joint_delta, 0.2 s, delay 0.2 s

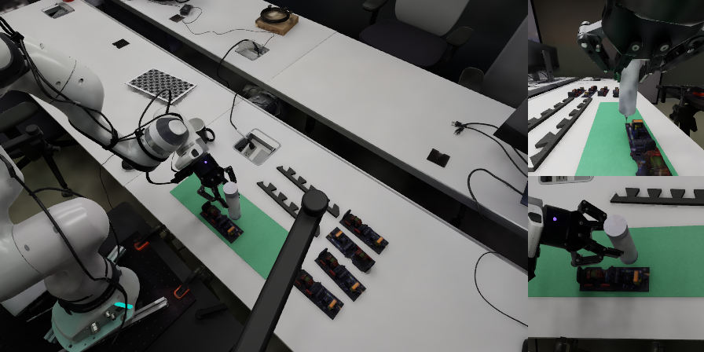R joints 81 44 -56 -141 -20 138 133, 412 -40 166, -1 -82 -57, -100 1 0, 42. Camera 145 -435 977, 41 39 -82, 69 -73 0

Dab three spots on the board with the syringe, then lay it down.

R501508496480487527499460
